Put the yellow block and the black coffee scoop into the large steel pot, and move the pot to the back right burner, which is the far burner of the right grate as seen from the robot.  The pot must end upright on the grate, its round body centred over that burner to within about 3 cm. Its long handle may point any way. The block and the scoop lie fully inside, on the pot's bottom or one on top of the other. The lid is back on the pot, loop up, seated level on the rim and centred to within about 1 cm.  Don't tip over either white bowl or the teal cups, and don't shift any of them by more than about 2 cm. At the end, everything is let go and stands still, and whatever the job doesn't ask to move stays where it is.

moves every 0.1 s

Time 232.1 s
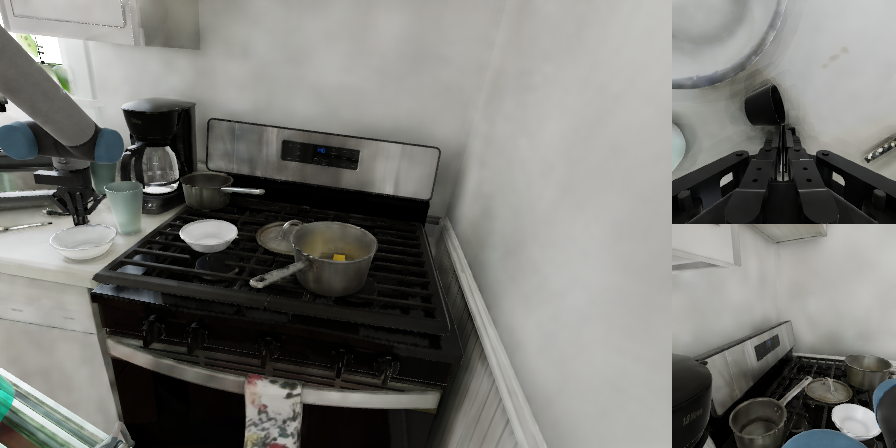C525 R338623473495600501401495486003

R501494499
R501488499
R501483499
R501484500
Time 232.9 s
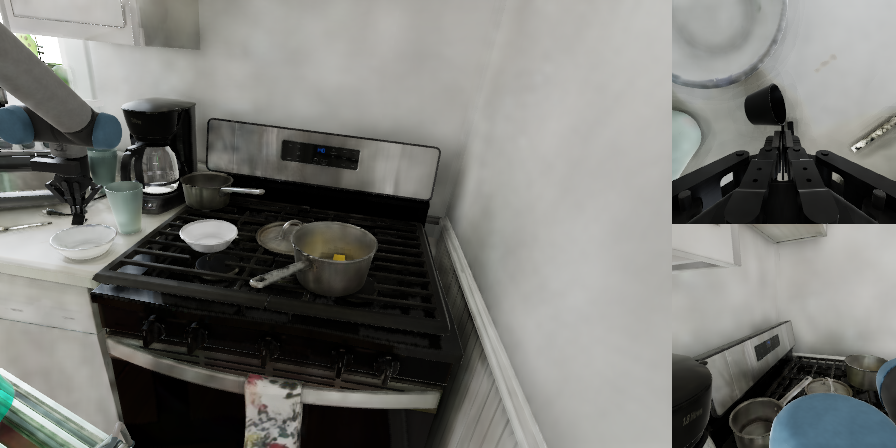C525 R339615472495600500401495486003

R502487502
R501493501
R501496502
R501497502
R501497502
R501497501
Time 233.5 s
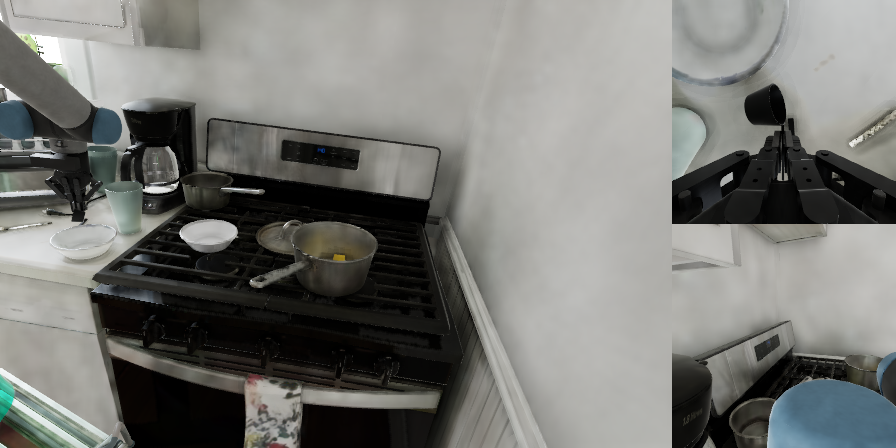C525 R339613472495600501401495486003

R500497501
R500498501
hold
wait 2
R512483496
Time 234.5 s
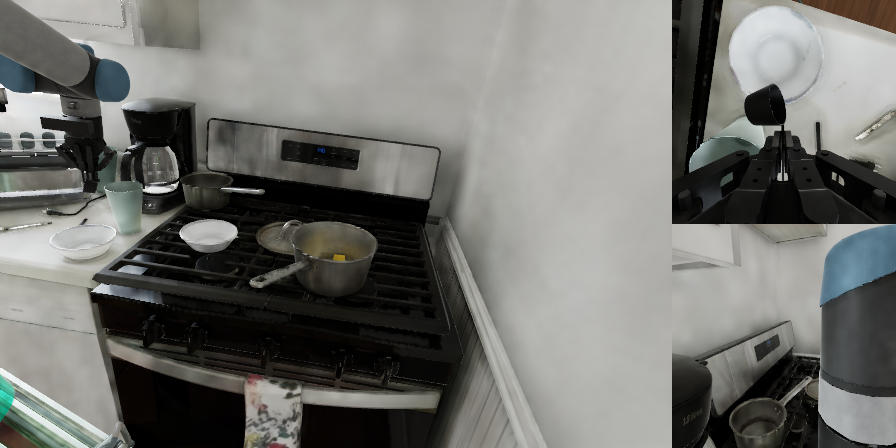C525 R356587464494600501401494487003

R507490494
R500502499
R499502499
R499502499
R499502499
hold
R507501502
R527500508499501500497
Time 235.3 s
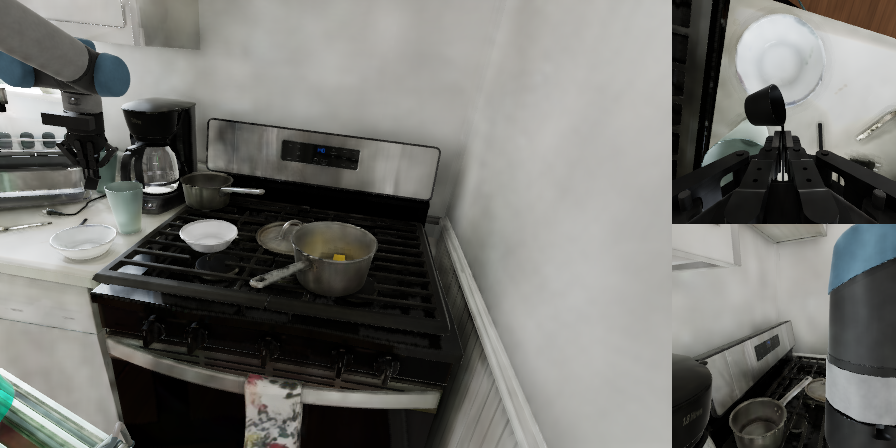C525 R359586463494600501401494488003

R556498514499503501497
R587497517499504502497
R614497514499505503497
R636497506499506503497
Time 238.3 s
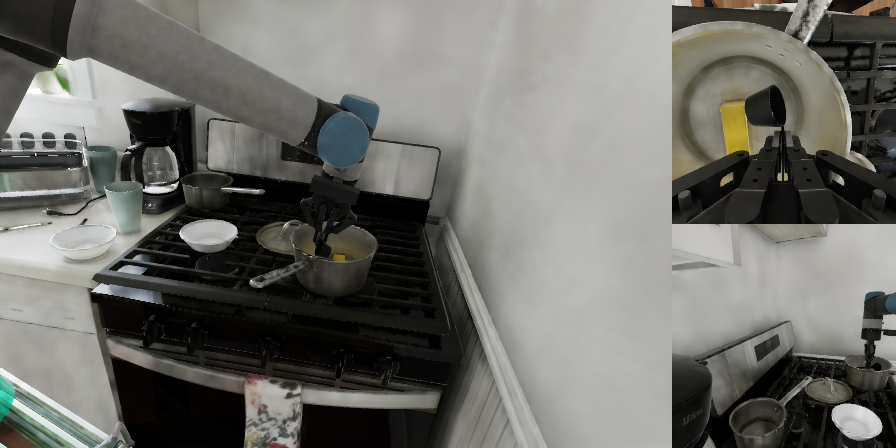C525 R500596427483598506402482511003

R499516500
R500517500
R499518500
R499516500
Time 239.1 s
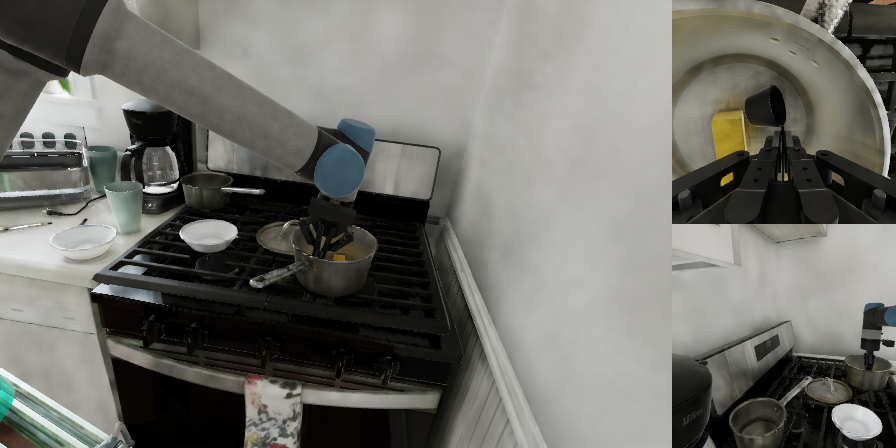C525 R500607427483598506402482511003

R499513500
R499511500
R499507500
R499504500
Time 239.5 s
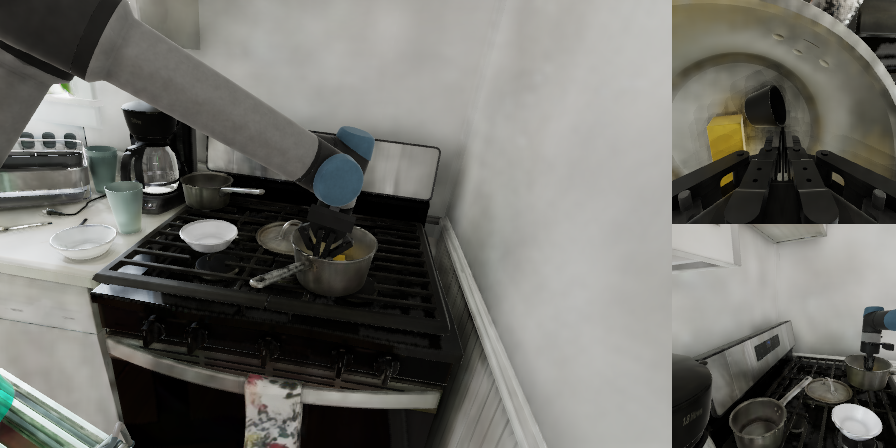C525 R500610427483598506402482511003

R499502500500500500517
R499502500500500500517
R500495500500500500517
R500488500500500500506
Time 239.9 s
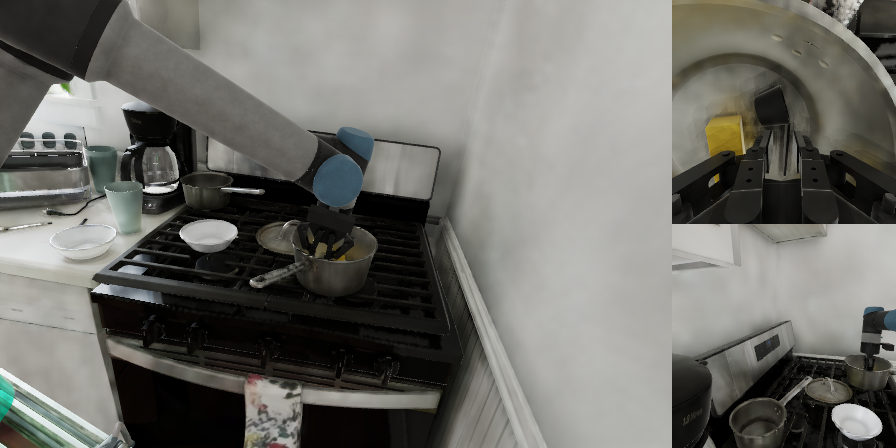C525 R500610427482598506402482511020

R500483500
R500484500
R501483500
R501482501
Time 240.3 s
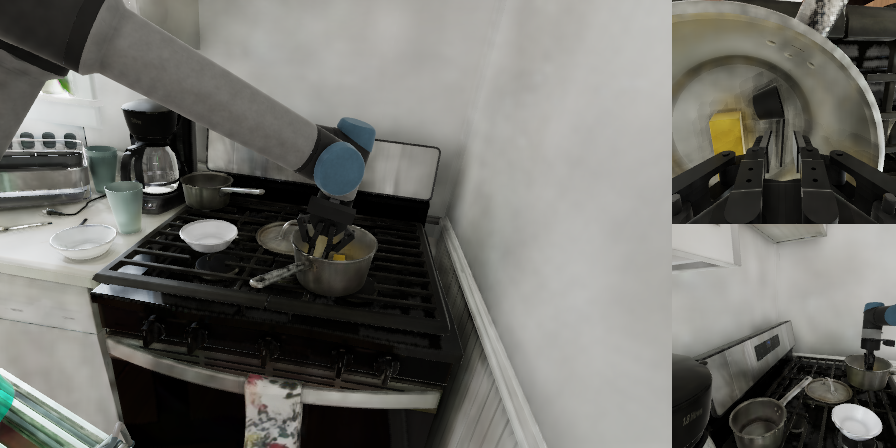C525 R500605427482598505402481511020

R501480501
R501482500
R501481500
R501481501
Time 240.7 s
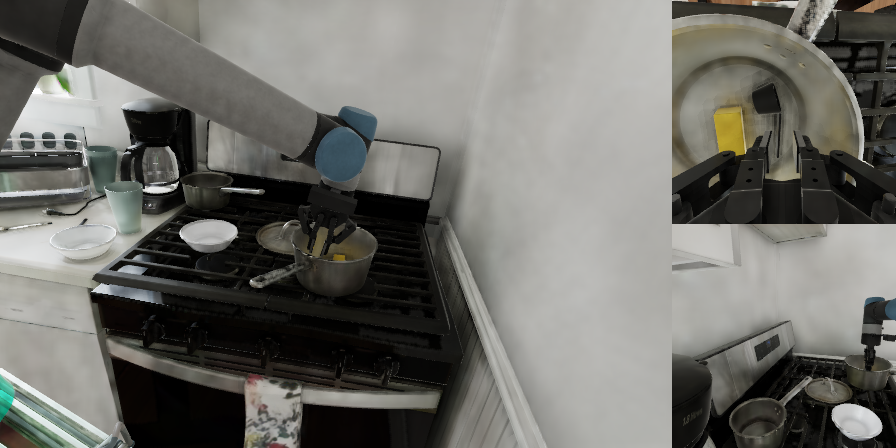C525 R500600427482598505402481511020

R502479501
R502482500
R501481500
R501481500
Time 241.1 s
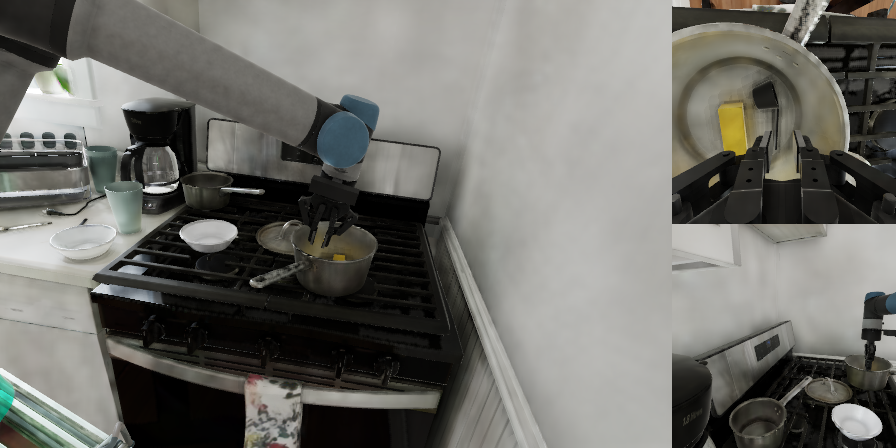C525 R500595427482598505402481511020

R501478500
R501481500
R501481500501500500520
R501481501501500500520
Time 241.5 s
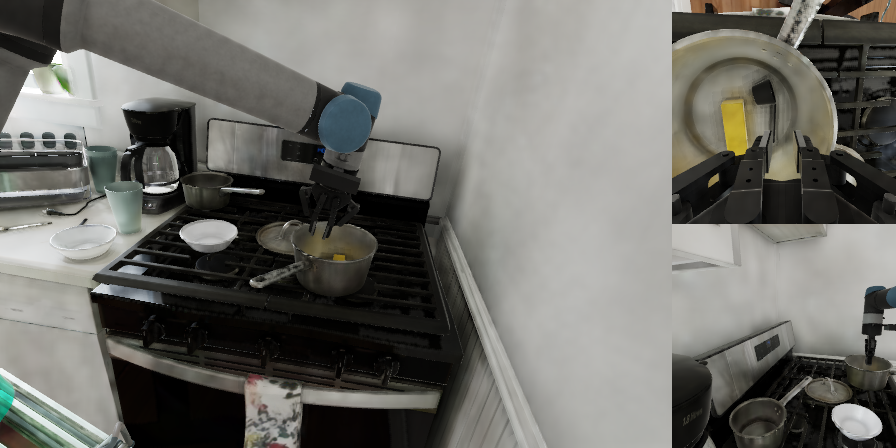C525 R500590427482598506402481511027

R501484501500500500519
R501484500500500499507
R501483500
R501485500
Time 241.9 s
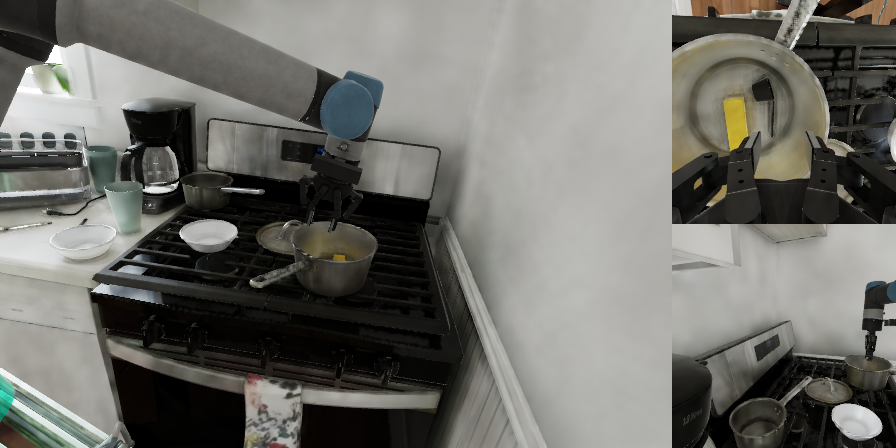C525 R500585427482598506402481511040

R501491500
R501495500
R501495500
R501496500
R500496500
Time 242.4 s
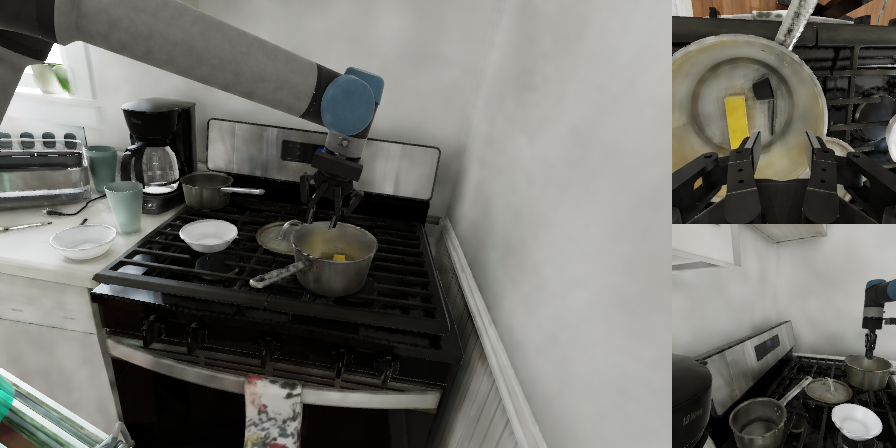C525 R500584427482598506402481511040

R500497500
R500498500
hold
hold
R500500499501498499500
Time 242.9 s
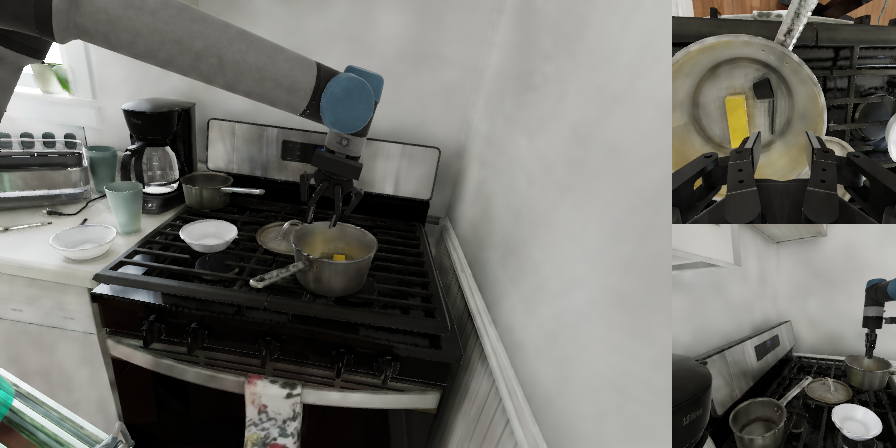C525 R500583427482598506402482511040

R498502495502492495500
R494505489504484490500
R490507483504477485500
R486507479504472482500
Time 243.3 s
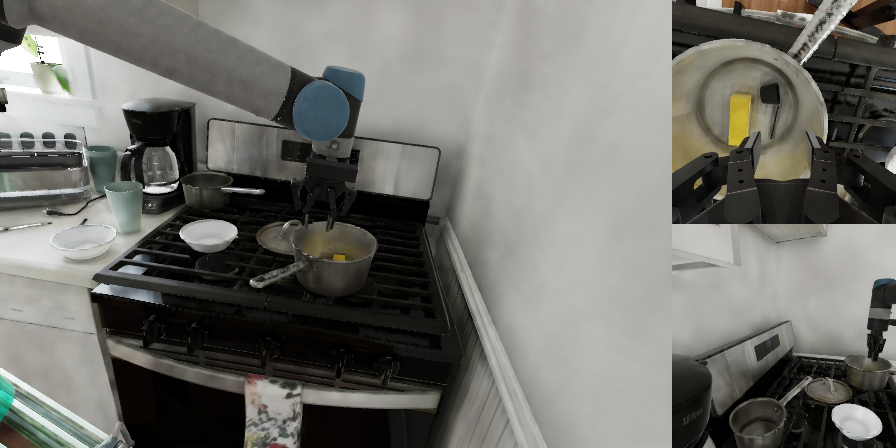C525 R498585423494600508401495489040

R482507477503470481500
R479506476502470481500
R479506478500473482500
R481504481499479485500
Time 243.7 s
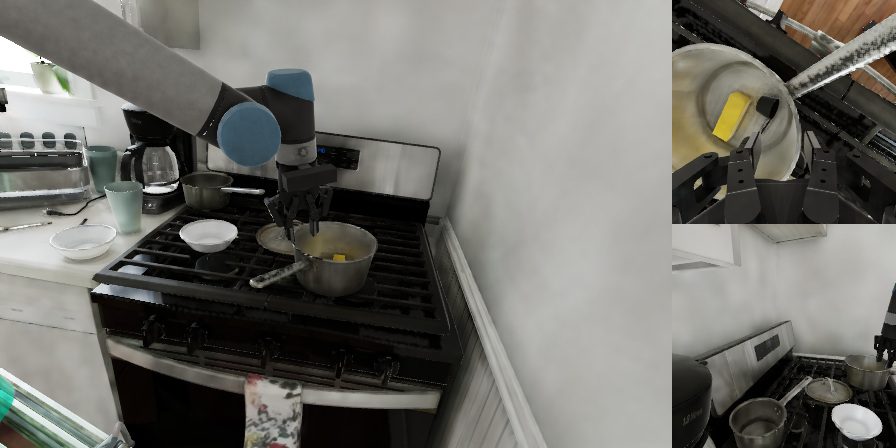C525 R491587415514598512413518455040

R487503487498487491500
R494502493499494496500
R499502498
hold
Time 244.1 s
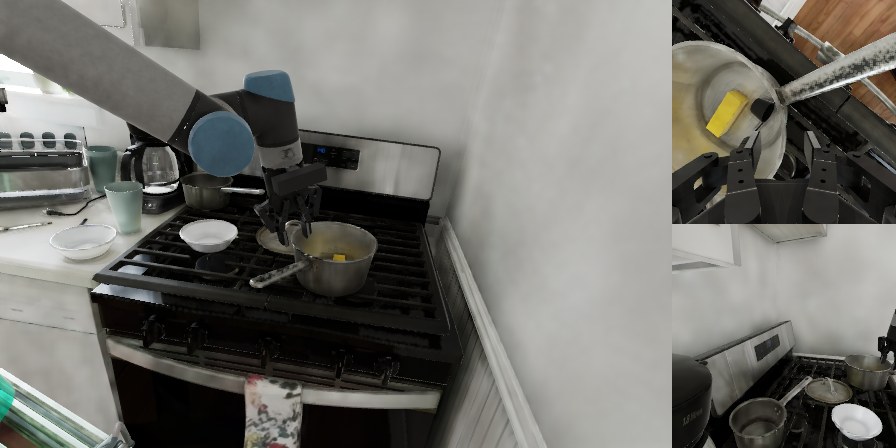C525 R488587412519597512418523447040

hold
hold
R500506500
R502511500
R503515501
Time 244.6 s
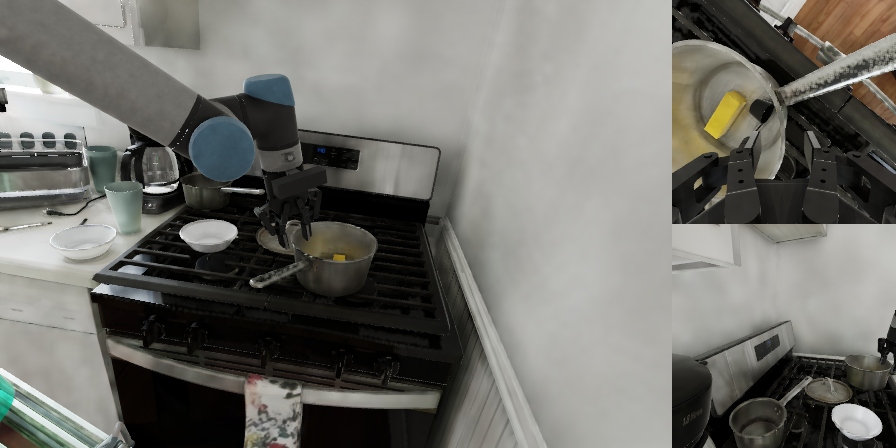C525 R489589412519597512418523447040

R503517501
R502518502
R502518502
R502517502
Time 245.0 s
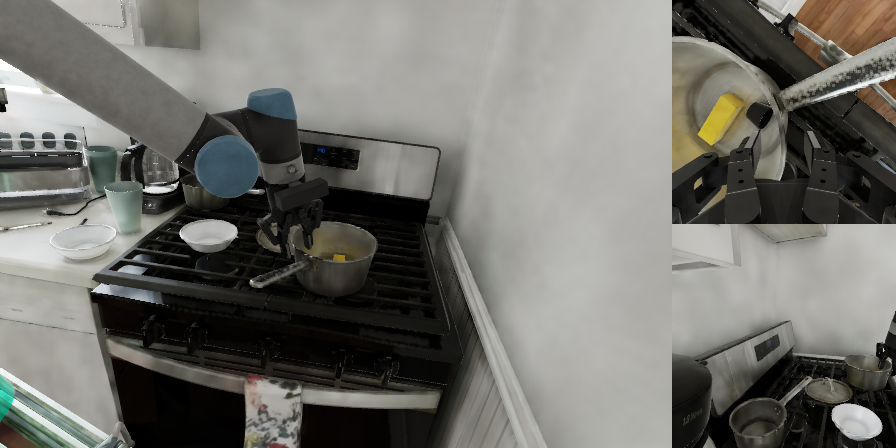C525 R490595413519597512418523447040

R502517502
R501513501
R501510501
R500508501
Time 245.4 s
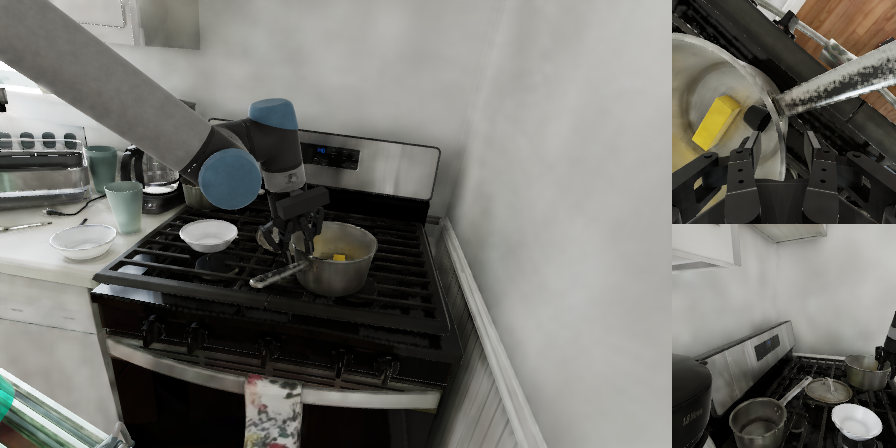C525 R491598413519597512418523447040

R500507501
R500506501
R500504501
R499503501
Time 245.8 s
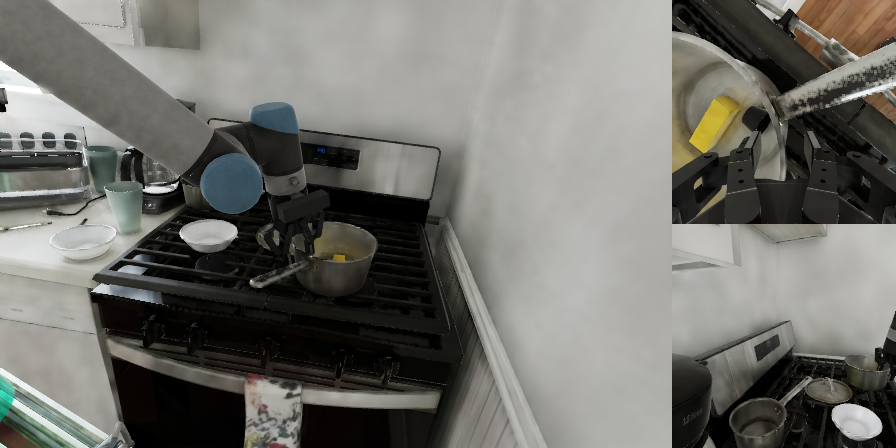C525 R491600413519597512418523447040

R499502500
R499502500
R500501500500499500460
R500501500500499500460
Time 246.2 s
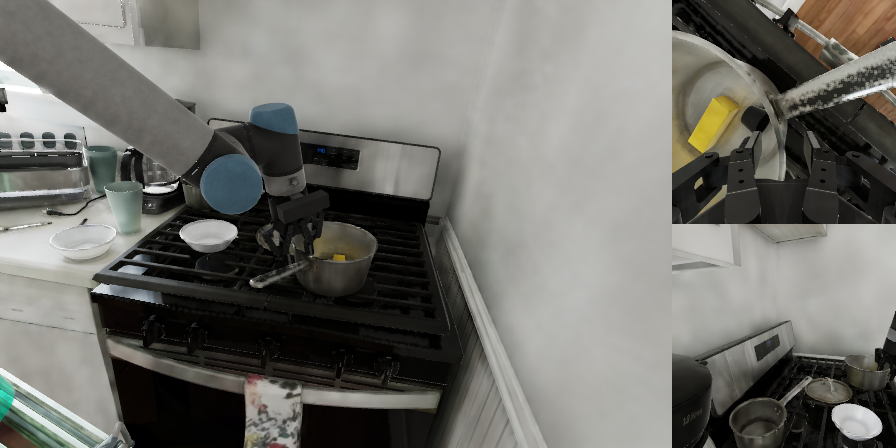C525 R491600413519597512418523447031

R500501500500499500461
R500500500500500501476
R500500500500500500491
R500500500500500500495
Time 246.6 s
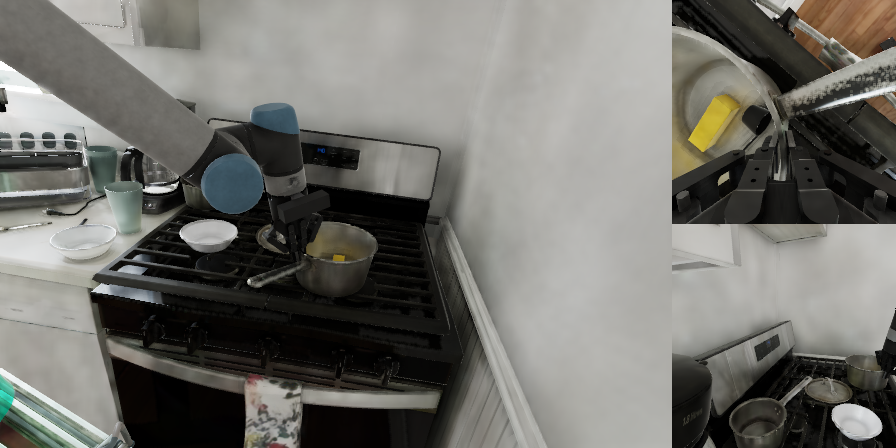C525 R491600414519597512418523447005

R500500500500500500495
R500500500500500501494
R500494500
R500488500
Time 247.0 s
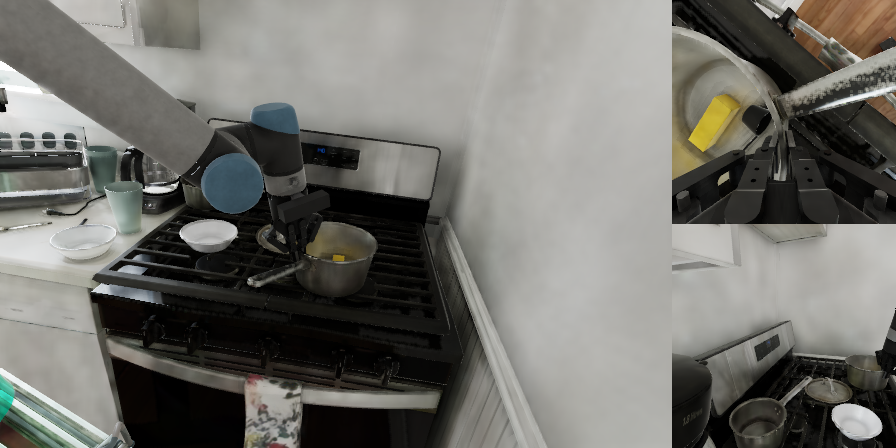C525 R490600413518598512418522447005

R500484500
R501481501
R502479501
R503478501
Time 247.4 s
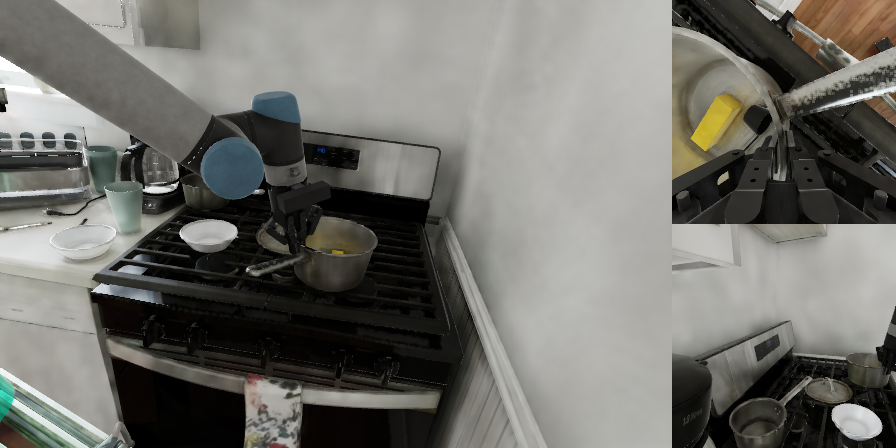C525 R490595413517598512418521447005

R503484501
R503489501
R503493501
R503493501
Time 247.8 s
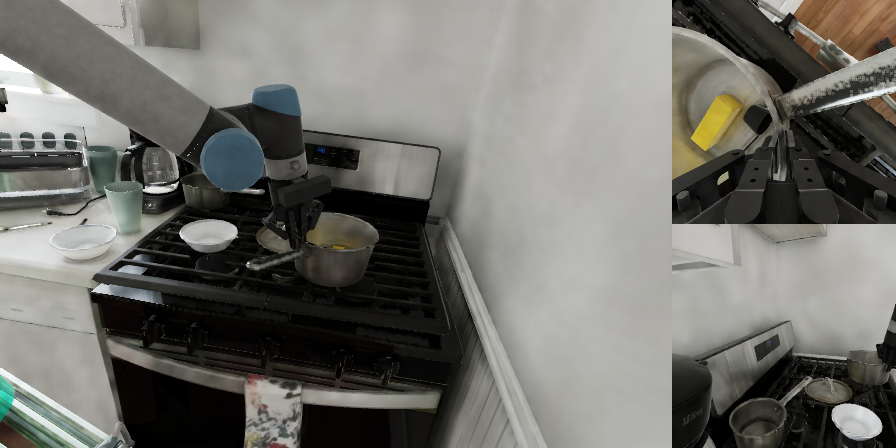C525 R490593413518598512418521447005

R502495501
R501497500
R501498500
hold
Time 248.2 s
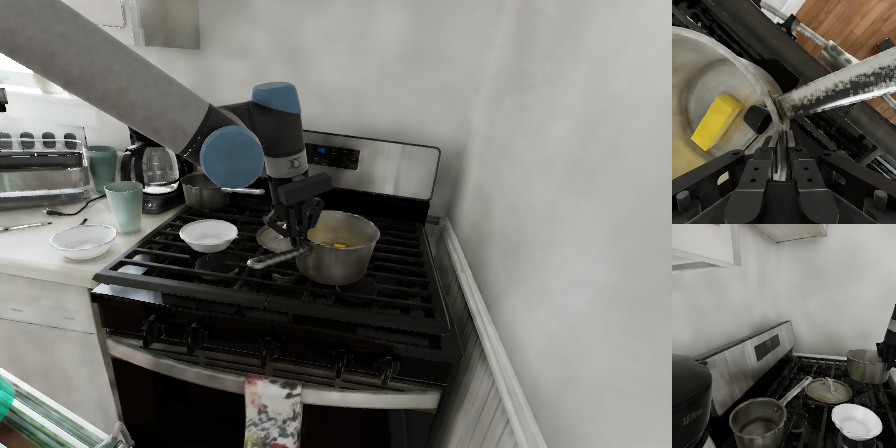C525 R491592413518598512418522447005

hold
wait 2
R503499504500499500495
R513498513500495500495
R525496527500489500495
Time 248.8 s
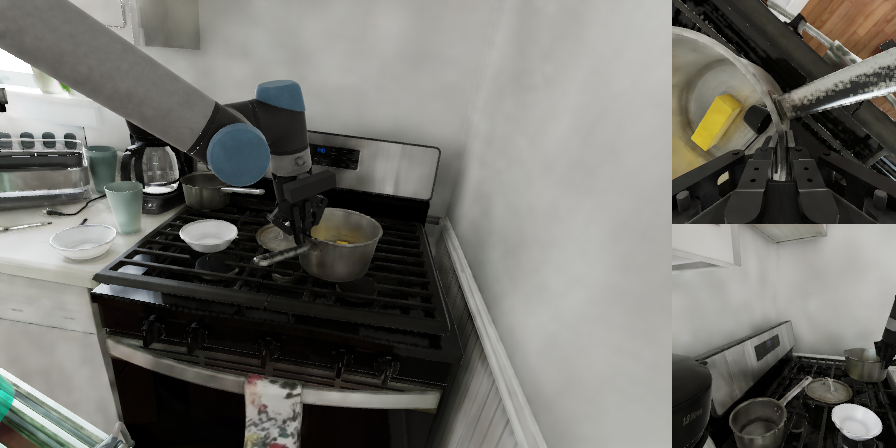C525 R494591416518597513420523444005

R536496540499483500495
R543497552499479501495
R546500559499476501495
R544503564500475501495
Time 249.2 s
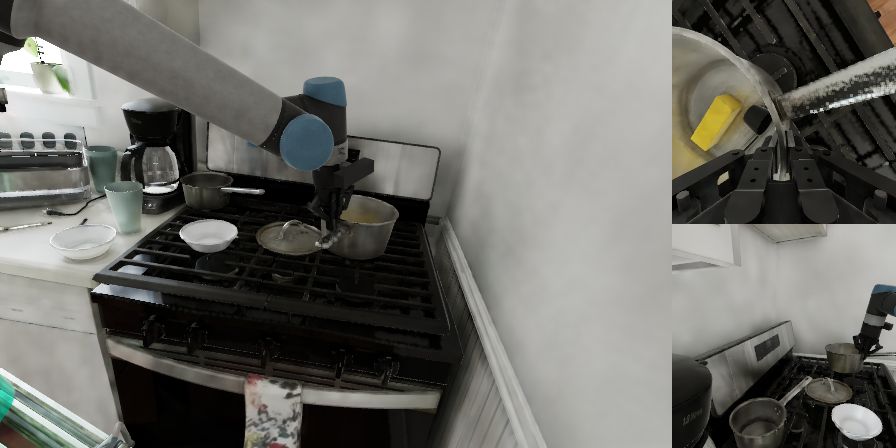C525 R510588435514598517438522425005

R540507565500474501495
R534510564500475501495
R527512558500477501495
R519512550500480500495
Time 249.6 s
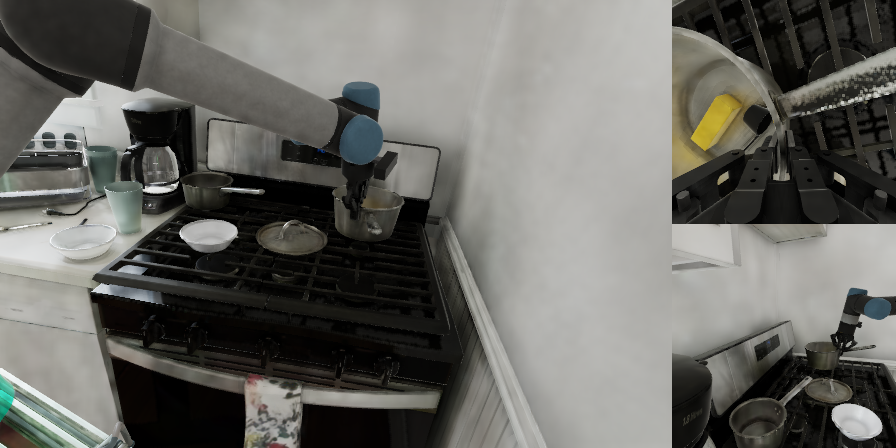C525 R522590457509597521463523410005

R513512538500484500495
R506510524500490501495
R501507511500496501495
R498505504
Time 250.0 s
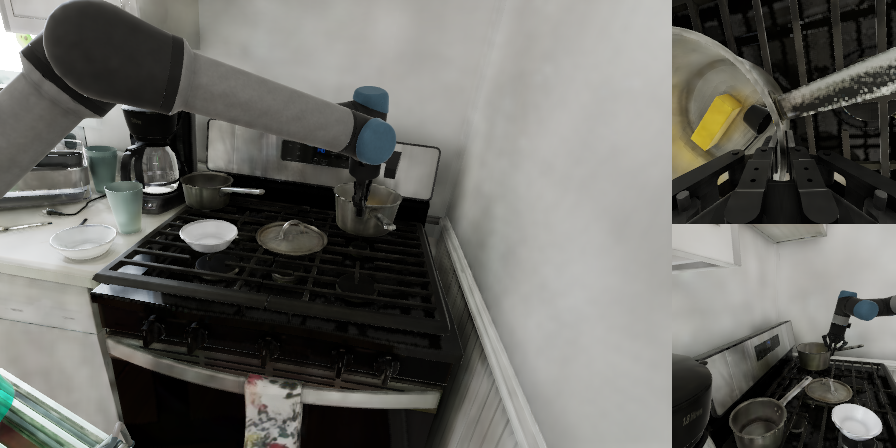C525 R525592465507597522474523406005

R498504501
R498503501
R498503501
R498503501
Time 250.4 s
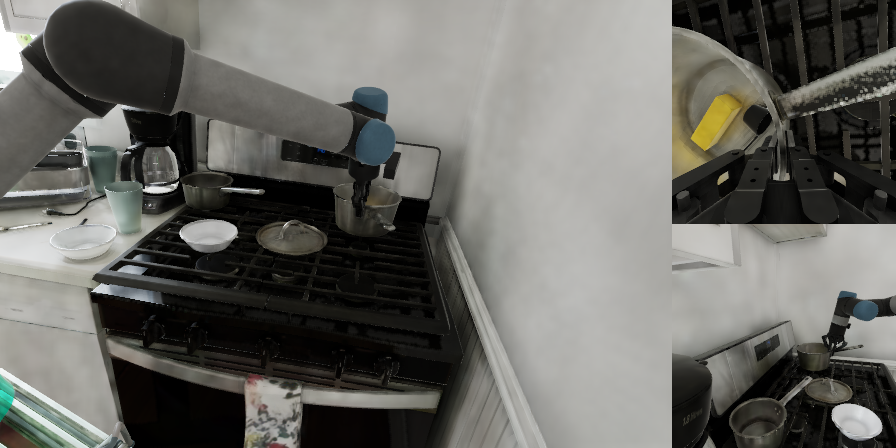C525 R525592465506597522474523406005

R499502500
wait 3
R499507500499500500495
R498513500498500500495
R498513500
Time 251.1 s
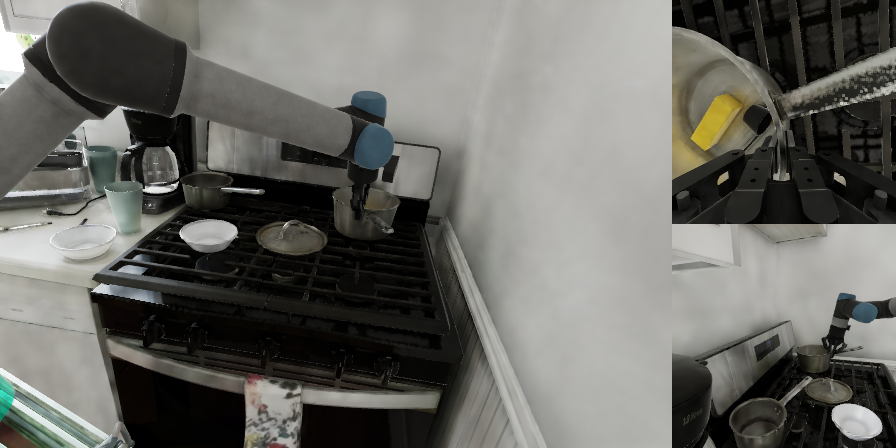C525 R524595465506598521474522406005

R499510500
R500508500
R500508500
R500507500
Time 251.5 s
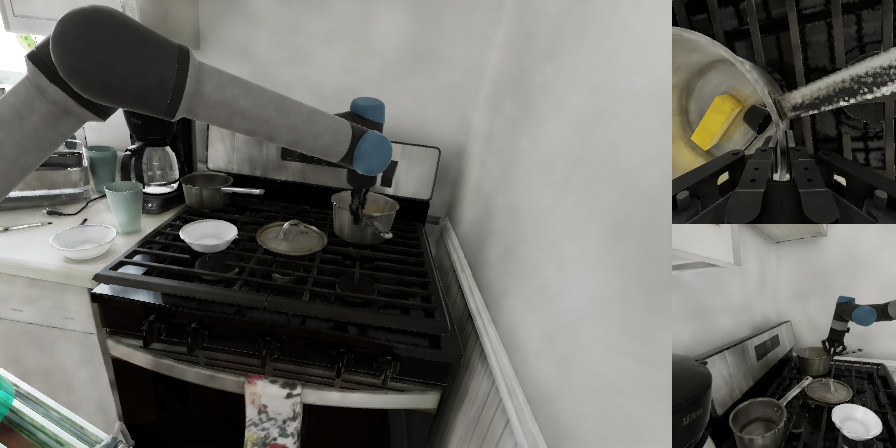C525 R524598465506598520474521406005

R500505500
R500504500
R500502500
hold
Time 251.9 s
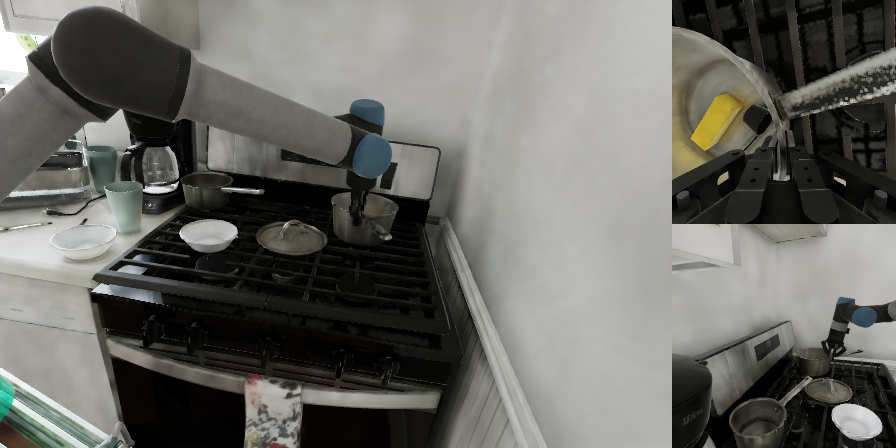C525 R524599465506598520474521406005

R500501500499500500535
R500501500499500500535
R500501500499500500535
R500501500500500500523
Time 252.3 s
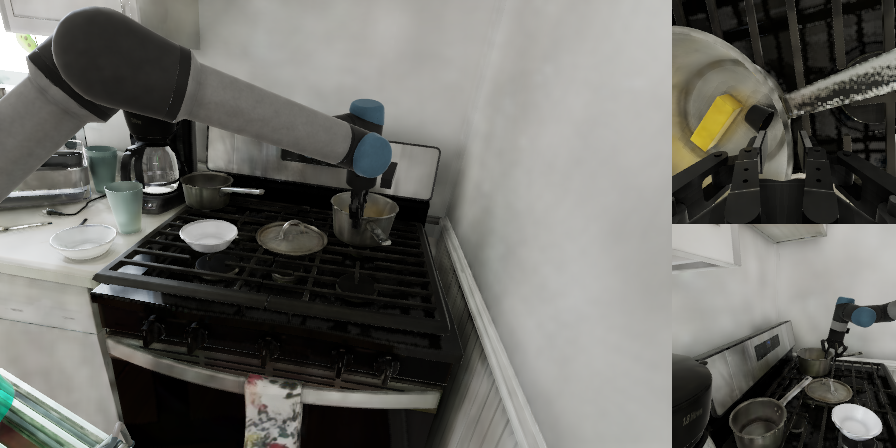C525 R524599465506598520474521406034

R499495498500500500511
R499490497
R499484496
R500484496
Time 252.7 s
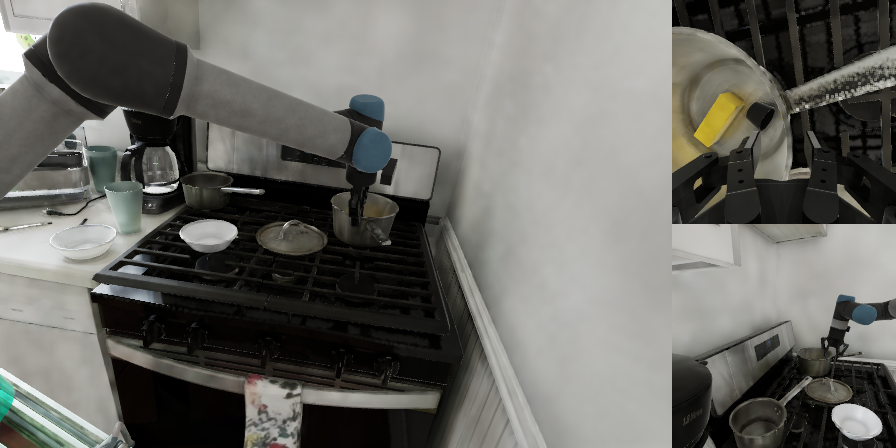C525 R524596465506598520474521406040

R500482495
R500482495
R500480495
R500481495
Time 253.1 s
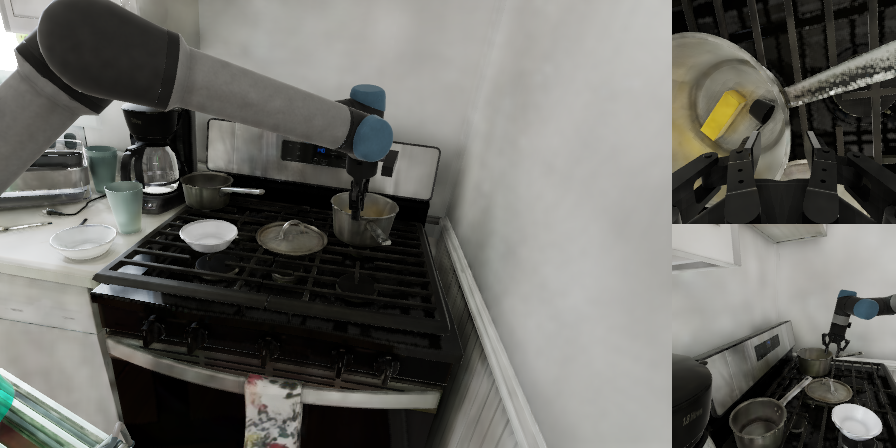C525 R523591464506598520474521406040

R500480495
R500480495
R500479495
R500480495
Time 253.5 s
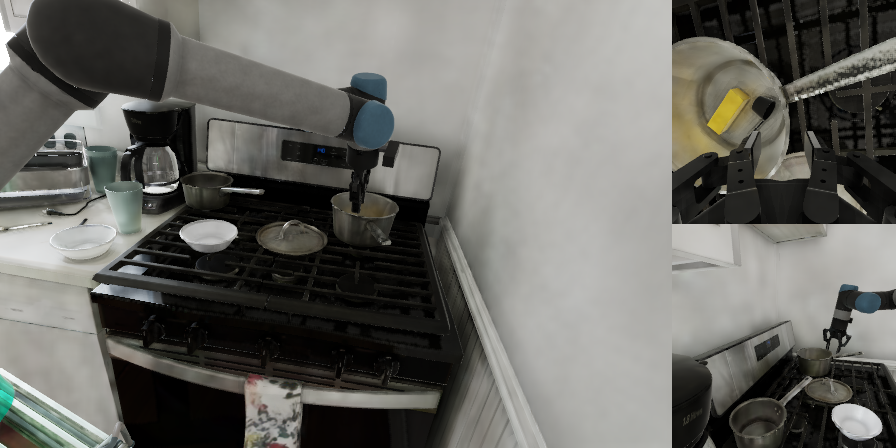C525 R523585462506598520474521406040

R501486497
R501492498
R501496498
R501497498
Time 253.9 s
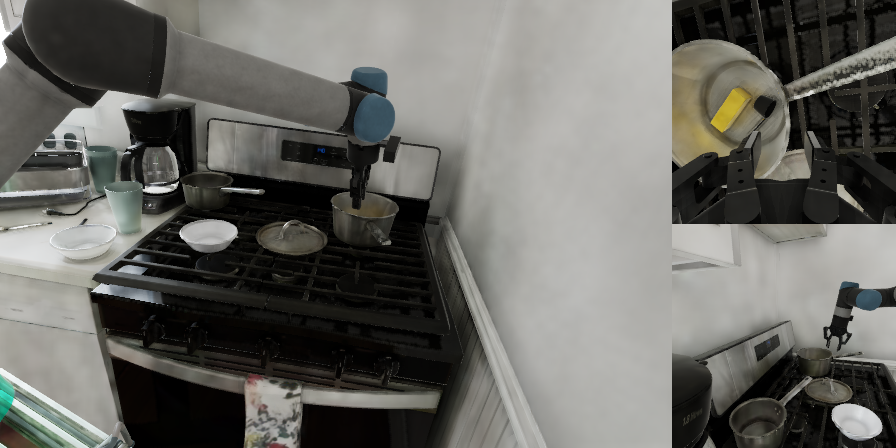C525 R523583462506598520474521406040

R501497498
R501497498
R501498499
R500499499
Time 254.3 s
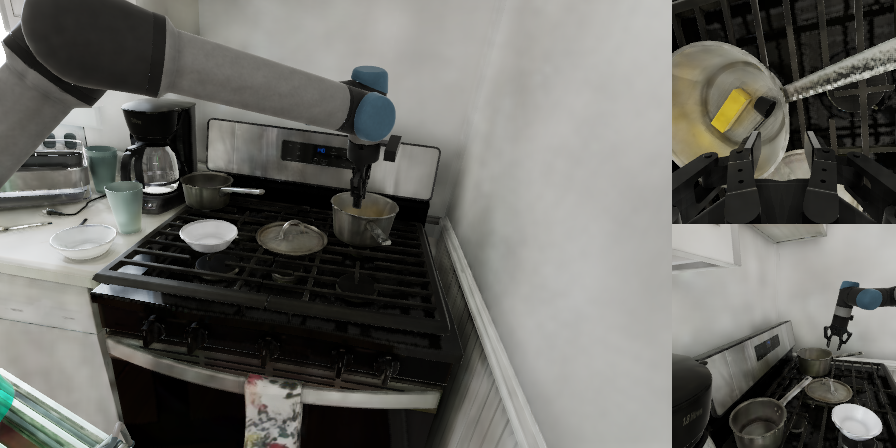C525 R523582462506598520474521406040

hold
hold
hold
hold
R496502502499497499500
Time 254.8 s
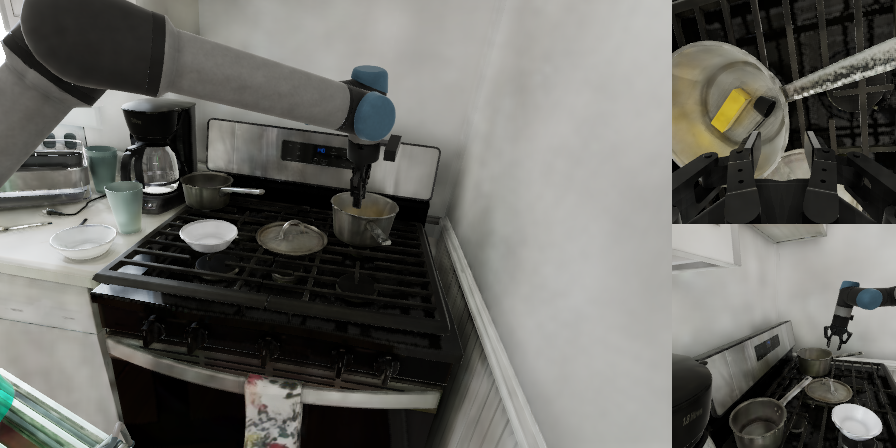C525 R523582462506598520475521406040

R485506507498490496500
R469512512497481492500
R453516516495473488500
R442519517494467485500
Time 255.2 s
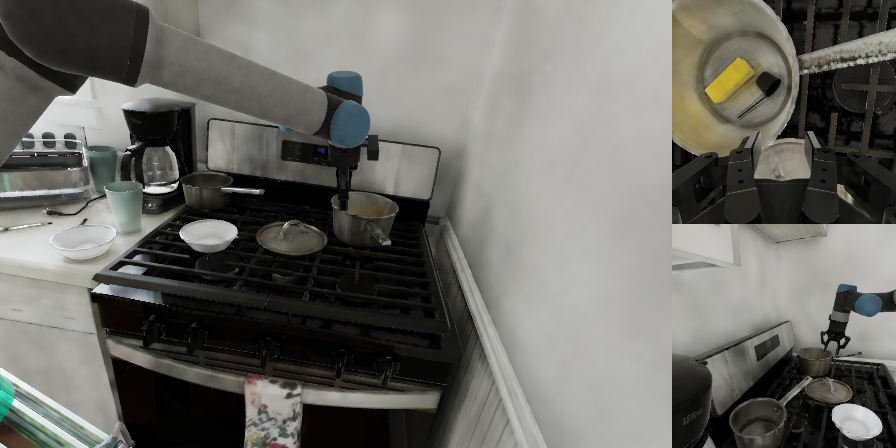C525 R511587466512598518501518402040

R435520515493465484500
R433519510492465485500
R438516505492469486500
R449512501494475489500
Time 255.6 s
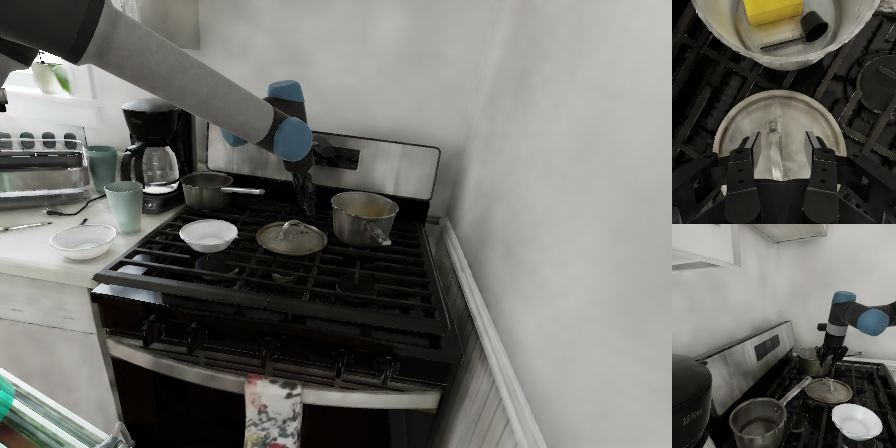C525 R489594469523596516543504410040

R467507500496484493500
R484503500498493497500
R495501501
R498501501
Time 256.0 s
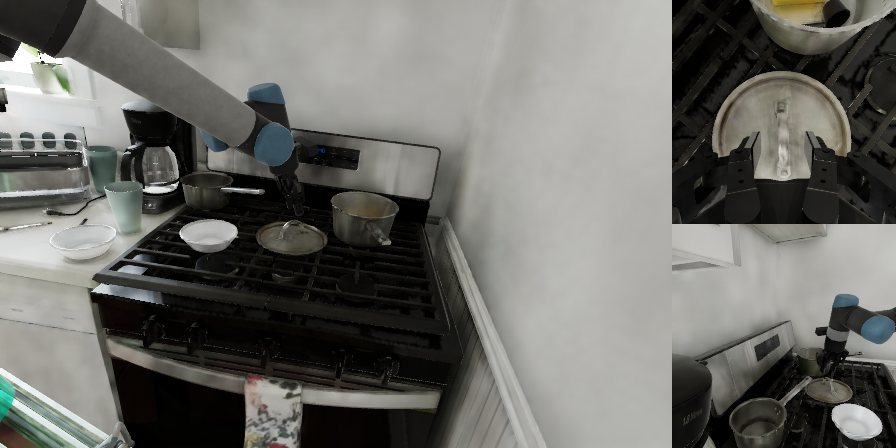C525 R483595468526595516552500415040

hold
hold
hold
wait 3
R500506500
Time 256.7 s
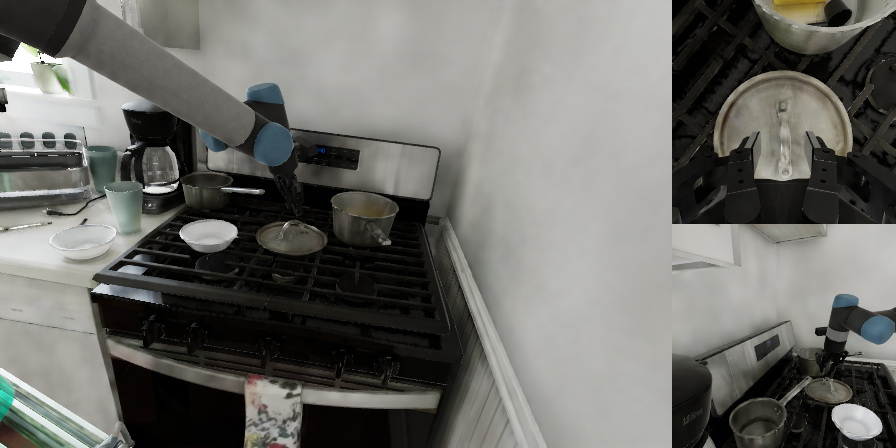C525 R483595469526595516552500415040

R500512500500502500500
R499513500
R499515500
R500516500
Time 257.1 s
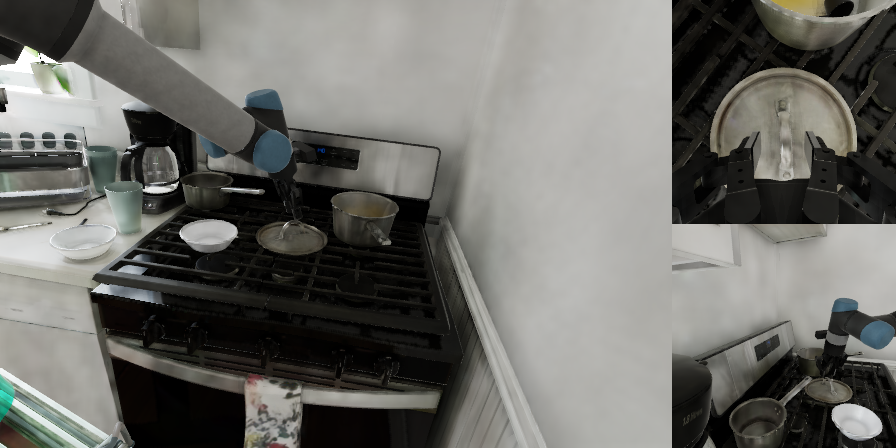C525 R482599469527595516551500414040

R500519500
R500514499
R500511499
R500508499
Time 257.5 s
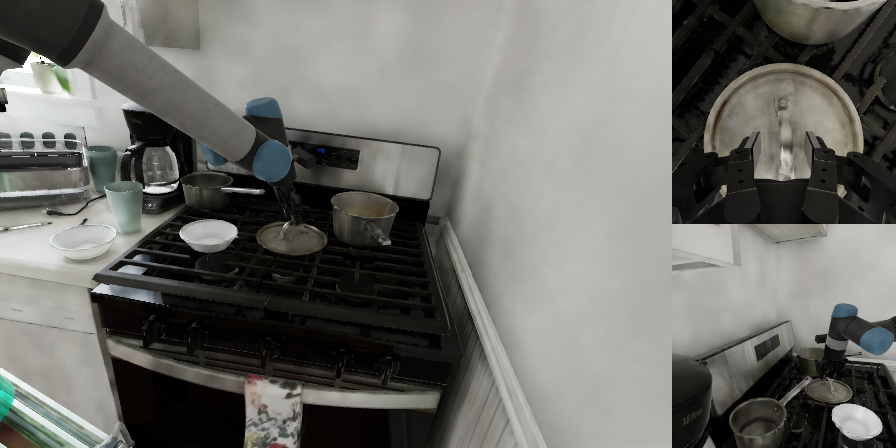C525 R482603469527595516551500414040

R500507499
R500505499
R500504500
R500504500
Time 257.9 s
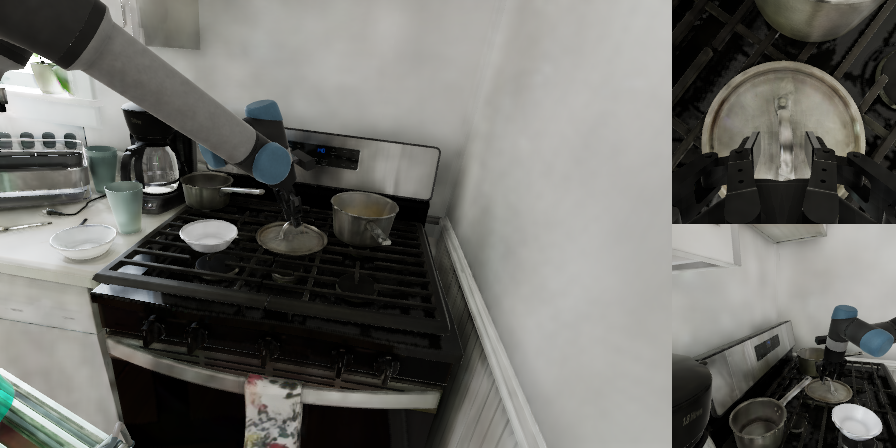C525 R482604469527595516551500414040

R501502500
R501500500500500500460
R501500500500500500460
R500500500500500500461
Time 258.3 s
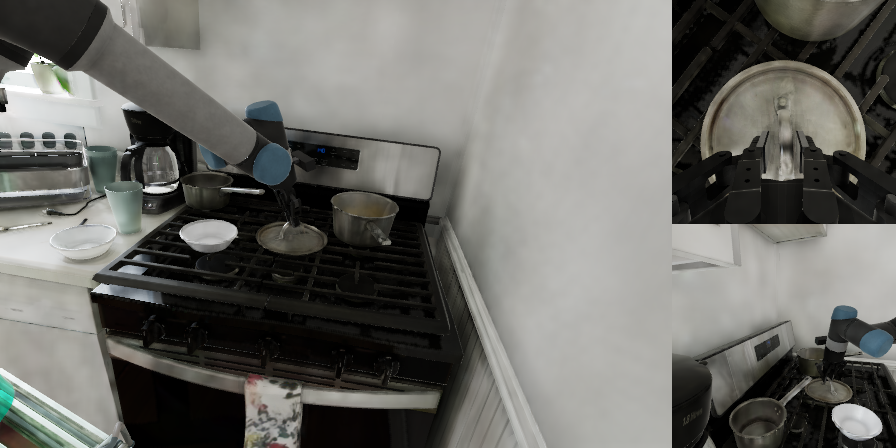C525 R482604469527595515551500414018

R500500500500500500476
R500500500500500500489
R500500500500500500488
R500494500500500500488
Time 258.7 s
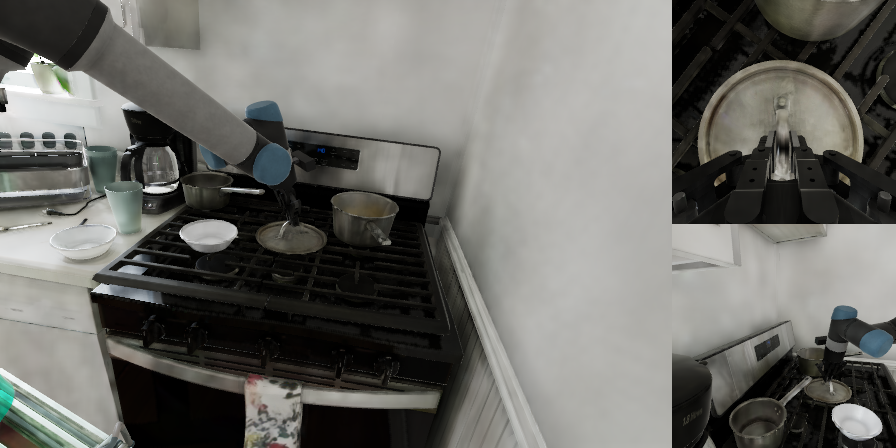C525 R482604469526595515551500414012

R500488500
R500482500
R501483500
R501482500
